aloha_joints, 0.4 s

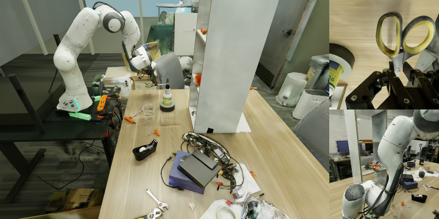R joints 20 42 17 -114 -81 161 103, 487 390 126, 37 5 -93, -8 100 2, 21. Camera 579 -1000 872, -1 80 -59, 100 1 0
[0.345, 0.735, 0.289, -1.995, -1.419, 2.818, 1.789, 0.27]

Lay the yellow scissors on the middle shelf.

[0.145, 0.445, 0.393, -2.224, -1.179, 2.830, 1.480, 0.00]
